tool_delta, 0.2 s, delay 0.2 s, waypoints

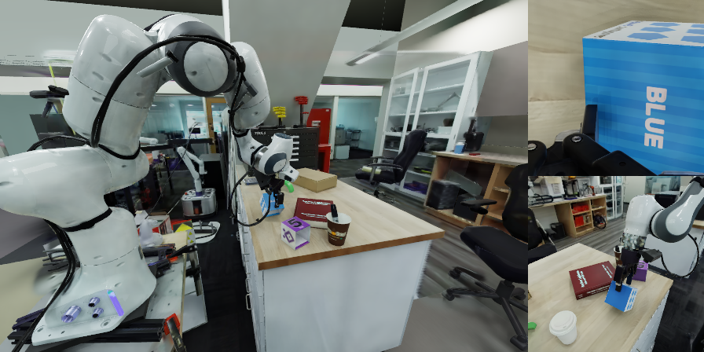R 38 363 797, -11 94 34, -28 -35 89, 88. Camera 455, -1 28 96, 100 2 0

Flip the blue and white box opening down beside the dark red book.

R505486489490502499501
